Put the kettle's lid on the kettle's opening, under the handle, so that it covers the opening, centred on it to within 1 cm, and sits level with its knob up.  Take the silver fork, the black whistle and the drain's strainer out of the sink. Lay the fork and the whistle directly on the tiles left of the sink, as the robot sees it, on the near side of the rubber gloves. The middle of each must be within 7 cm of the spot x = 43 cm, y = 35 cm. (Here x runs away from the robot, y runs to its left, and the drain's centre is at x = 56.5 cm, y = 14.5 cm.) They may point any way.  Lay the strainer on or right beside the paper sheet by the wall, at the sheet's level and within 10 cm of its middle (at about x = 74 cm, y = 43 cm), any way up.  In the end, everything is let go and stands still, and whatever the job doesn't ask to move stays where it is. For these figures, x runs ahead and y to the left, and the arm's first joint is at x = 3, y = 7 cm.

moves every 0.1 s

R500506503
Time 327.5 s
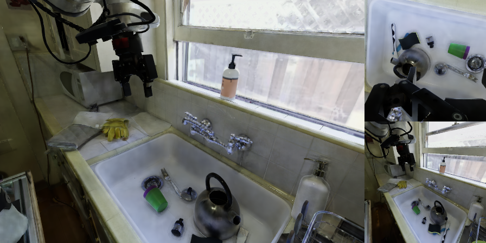C527 R471547374514598484422521559088e367463315

R499512507501499501500
R498529516501498501493
R498545526503496502493
R496563537504495503487
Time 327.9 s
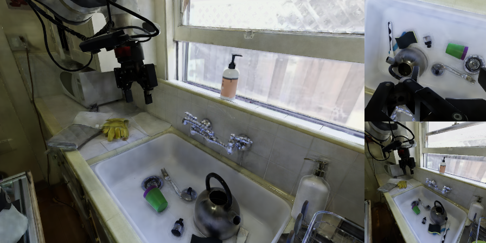C527 R471552376513598484420520557081e368463316

R495575543504495504493
R495582547504495504487
R496584548505495504493
R496584549505495504487
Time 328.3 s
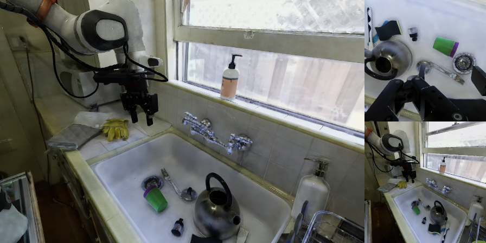C527 R469578390510599489415515551065e381462326

R496583549505495505493
R497583549505495505487
R497583549505495504493
R499582550505495504488
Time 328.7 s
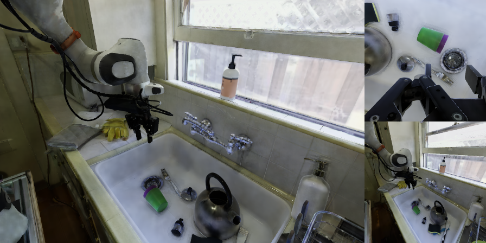C527 R467602402506600493411509546051e397465341

R500582551505495504493
R501584551505495505485
R502586549504495505491
R503588546504495504488
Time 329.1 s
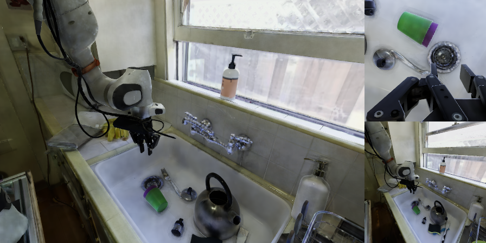C527 R465626414502600497409503542037e412475357

R504590543504495503495
R505592538503496502500
R505594535503497501500
R506588529
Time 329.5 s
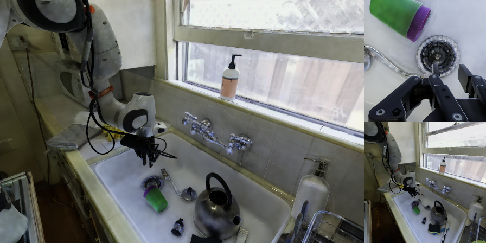C527 R463651423499600499408499539032e425492371

R508582525
R510562518
R511544515
R511524511
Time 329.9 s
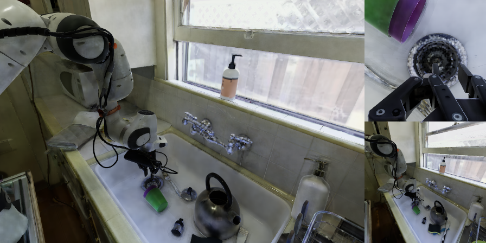C527 R463671427498600499407498538032e431508380

R510509509
R508501506
R507498505
R506498503
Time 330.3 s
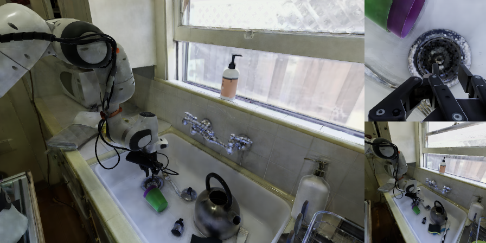C527 R465672429498600500407498538032e432510381

R505498502
R504499501
R502499501
hold
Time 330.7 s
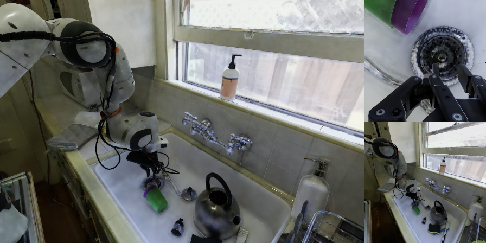C527 R466672429500600500407500537032e431510381

hold
hold
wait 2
R499505500
R499510500
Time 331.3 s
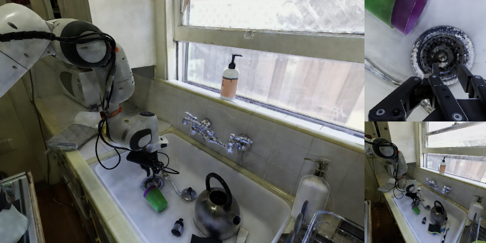C527 R466672429500600500407500538032e431511382

R499523500
R500534501
R501539502
R501540503
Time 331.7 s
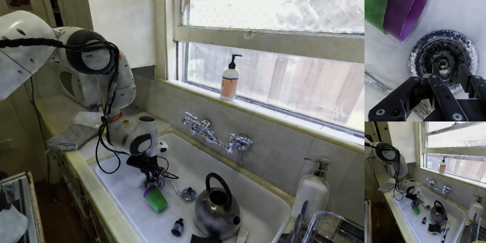C527 R465679428500600500407500538032e432516383

R502535503
R502529504
R503519504
R503511504
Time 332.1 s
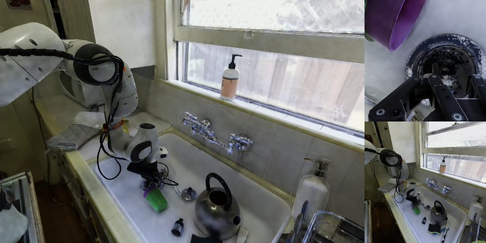C527 R465687428500600500407500538032e433523385

R503505504500500500492
R502503503500500500492
R501502502500500500494
R500502501
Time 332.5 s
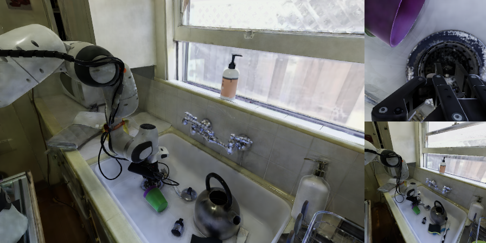C527 R466687429500600501407500538023e433524385

R499502500
R499502500
hold
hold
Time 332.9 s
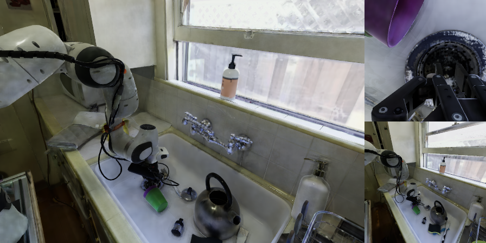C527 R466688429500600501407500538023e433525385

hold
hold
R500499499499500500476
R500499499499500500476
R499499499499500500479
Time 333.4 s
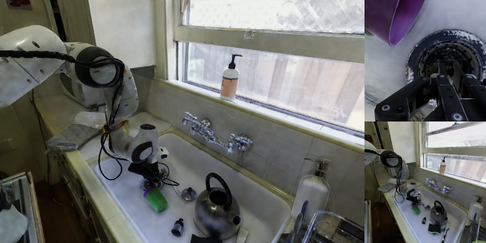C527 R466688429500600500407500538015e433525386

R498500499499500501485
R499500499499500501485
R499500498499500501485
hold
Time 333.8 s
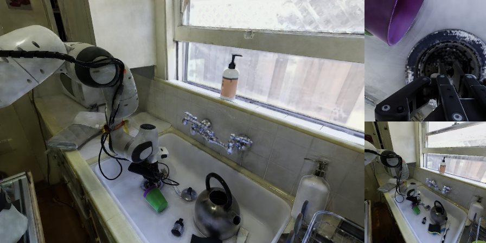C527 R466688429500600500407500538015e433525386

hold
hold
hold
hold
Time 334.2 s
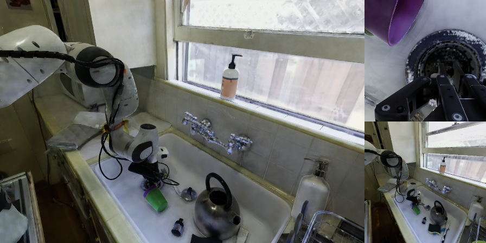C527 R466688429500600500407500538015e433524386

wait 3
R499493499
R499487499
R499468499
R499450499
R498429502503498499490
R496415504506497499490
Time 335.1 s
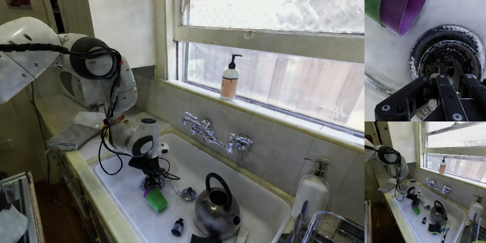C527 R467679431501600500407500538015e432517383

R492403506510494498490
R489398506513491497490
R488396510515488495490
R488397514517486494490
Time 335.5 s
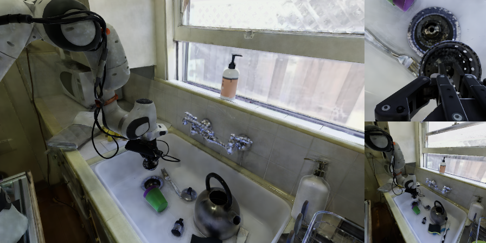C527 R465653436501599511405498532015e429498374

R487404528520485493490
R487412539523485492490
R487429555526485493490
R487443566528485493490
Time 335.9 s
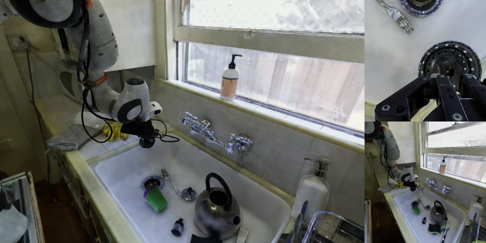C527 R460630449502595531402496519015e427486362

R488457576528485494490
R490466583529486494490
R492473590529486495490
R494476595530487496490
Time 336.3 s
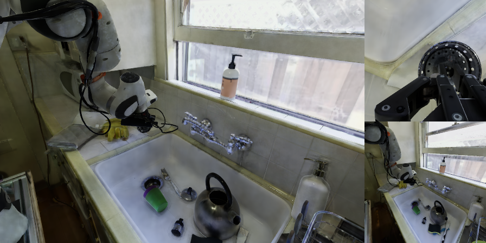C527 R453619471499585552400497504015e432491360

R499490590526490496490
R503503583522493497490
R506519571515496497490
R506529565511498497490
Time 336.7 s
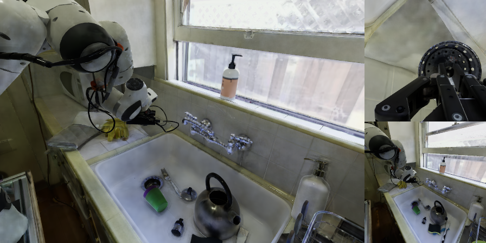C527 R450622490494577564400496496015e440504366

R508527551509499496490
R510522540507500495490
R512515527507500495490
R514509518506501495490
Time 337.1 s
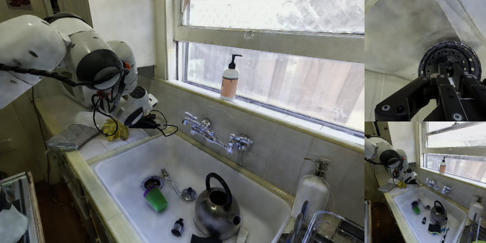C527 R449630500493575566400495495015e441515373

R515502513506501495490
R513500509505500495490
R512500507505500495517
R510500506504500495517
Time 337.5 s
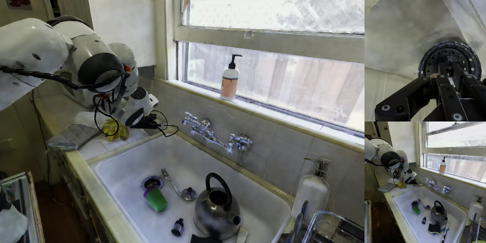C527 R450631501494574567400495496019e441517374

R510500506504500495517
R510498507504500495509
R508496507504500496500
R505496505503500497500
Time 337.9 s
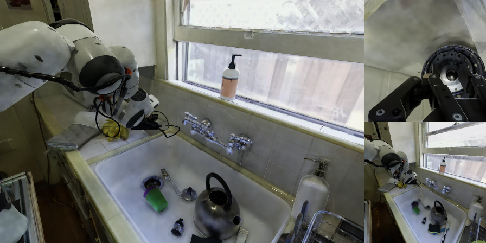C527 R452631502496573568400499495032e441518375

R502497503
R501498501
hold
hold
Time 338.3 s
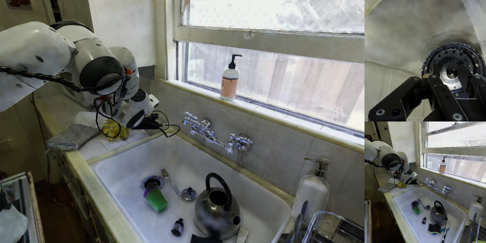C527 R452631503497572569400500495032e441519375

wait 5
R500495494
R500490489
R501477475
R501465461
R505463439494502501506
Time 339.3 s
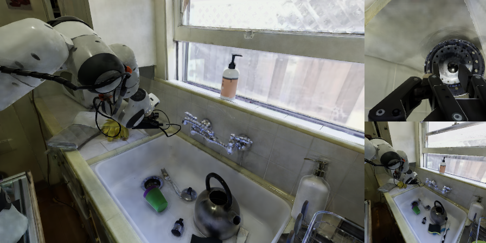C527 R453628501498571570400501496032e442517373

R509465422489504502506
R513476407482507504512
R514485398478509505508
R515493393474510506514
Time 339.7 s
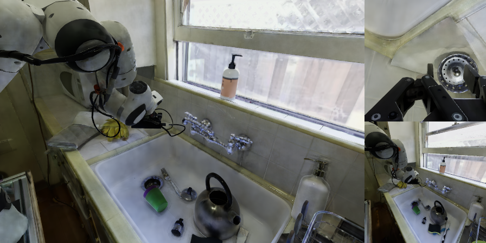C527 R461621478501579562400500502047e441500360

R516496392473511506508
R518501393473512506513
R519504395474513505508
R520509399477512505506
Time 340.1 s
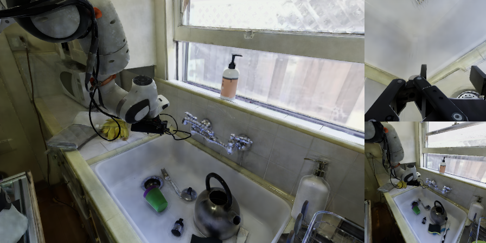C527 R469623453502590544401497511062e436488352

R521512402481510504500
R522517406483509504500
R523522408485508504500
R524526411486506504500
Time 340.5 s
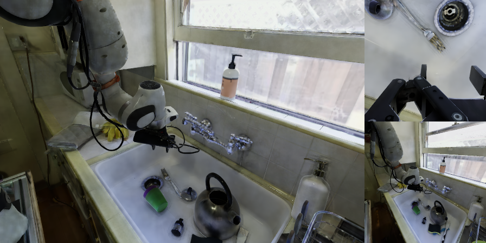C527 R480630423504596527403498523062e433484346

R524528414486505504500
R525529416486504504500
R525530419487504504500
R525533422487504505500
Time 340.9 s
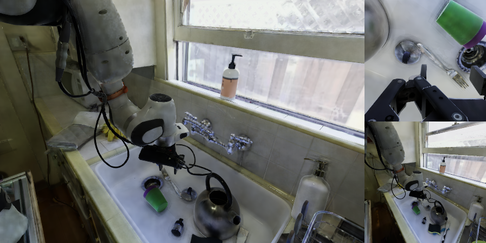C527 R491638398504599514404500529062e436485342

R527536424488504505500
R527548431489503505500
R527558438489503505500
R520567455493501505500
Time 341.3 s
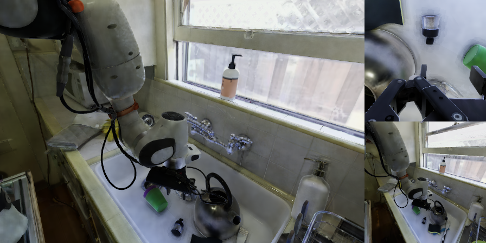C527 R500649375503600503406502534062e442491340

R514573470495500504500
R508562487498499504500
R506550498
R504531504
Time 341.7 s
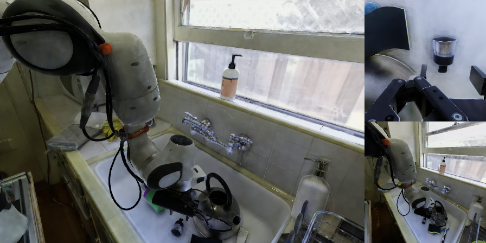C527 R502665368500600500406500535062e450503340

R503517505
R501508504
R499504503
R498503502
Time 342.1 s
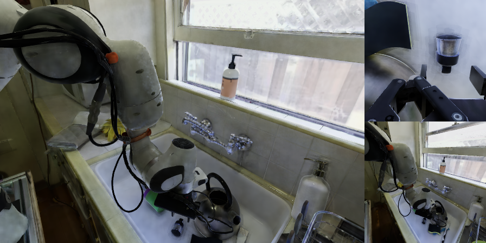C527 R504667369500600500406500534062e452506341

R497504502
R497504501
R498503501
hold
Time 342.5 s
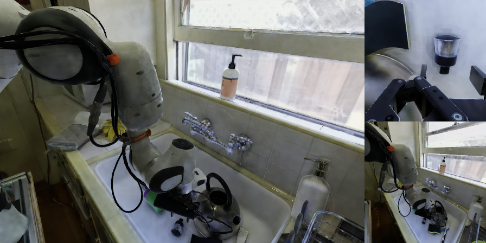C527 R503668369499600500406499534062e452507341

hold
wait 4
R497506498
R495513495
R495524494
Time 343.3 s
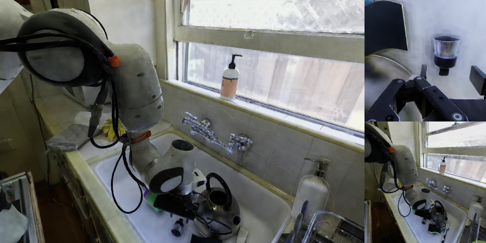C527 R502670369499600500406499534062e453508341

R495532494
R498534496500500499492
R500532498500500499492
R503522500500500499494
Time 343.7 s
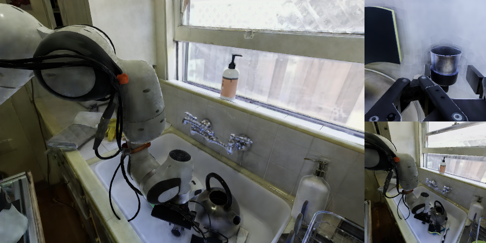C527 R500679368499600500406498533053e455514342

R504512501
R505505501500500499495
R504501500499500499495
R503499499
